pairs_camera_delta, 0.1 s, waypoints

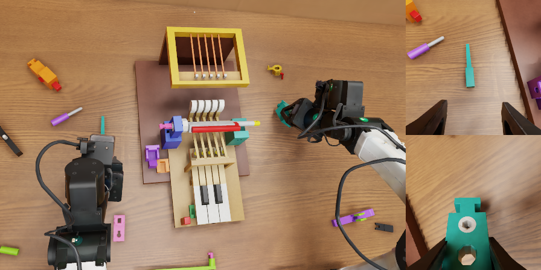R 221 -51 917, -41 -19 89, 76 46 45, 34. L -210 53 739, -12 -48 87, 98 8 19, 49. Camera 860, 23 -28 -93

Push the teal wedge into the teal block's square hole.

R: position x=-8 y=-13 z=-19 rotation rx=-15.5 ry=-11.3 rz=+13.9 grip=-34 | L: position x=-10 y=+14 z=+42 rotation rx=+1.2 ry=-2.6 rz=-4.9 grip=+1
